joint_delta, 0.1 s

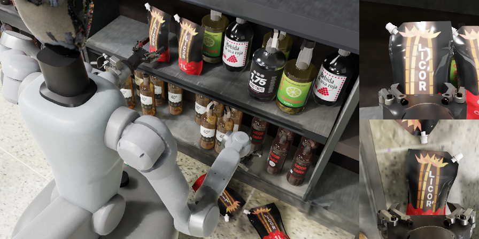R joints -53 68 25 82 122 6 85, 394 -293 115, 2 13 -99, -100 9 0, 96. L joints 0 -32 67 -118 -48 -25 -60, 572 126 594, 96 -21 20, -21 -98 0, 82. Camera -429 -575 1427, 58 35 -73, 52 -86 0

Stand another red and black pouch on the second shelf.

R500500500500500500500501 L501502501499499502501460
